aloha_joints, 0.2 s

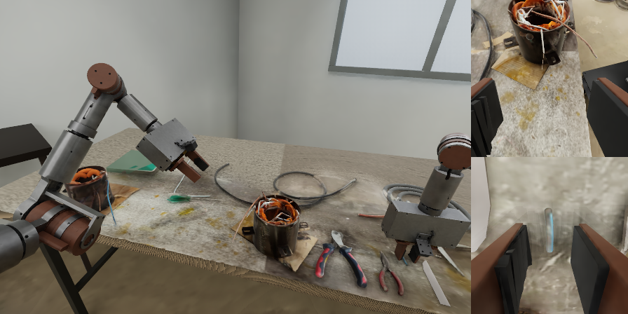R joints -14 25 30 -102 89 106 -118, 543 -453 22, 0 1 -100, 24 97 1, 26. L joints -161 -91 106 -71 -70 109 41, 650 86 211, -18 -71 -68, -97 25 0, 50. Torso joints 465. Base. Camera 139 1 502, 90 -2 -44, -2 -100 1
[-2.813, -1.582, 1.846, -1.231, -1.225, 1.894, 0.719, 0.69, -0.253, 0.440, 0.520, -1.778, 1.554, 1.842, -2.064, 0.36, 0.465, 0.000, 0.000, 0.000]

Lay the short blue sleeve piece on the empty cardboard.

[-2.813, -1.582, 1.846, -1.231, -1.225, 1.894, 0.719, 0.70, -0.262, 0.439, 0.517, -1.779, 1.548, 1.832, -2.063, 0.34, 0.465, 0.000, 0.000, 0.000]
